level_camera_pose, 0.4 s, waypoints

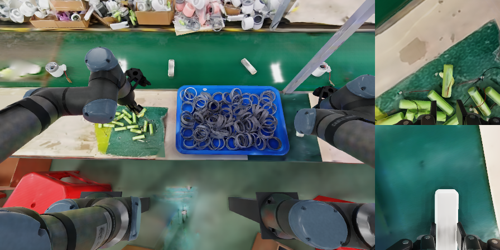R 505 740 282, 0 100 0, 95 0 -30, 27. L -233 681 330, 0 100 0, 81 0 -59, 28. Camera 755, -1 93 36, 100 1 0
R626685321500600500595500470027 L442670332500600500581500441028

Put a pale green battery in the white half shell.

R626685321500600500595500470000 L446679336500600500577499436027
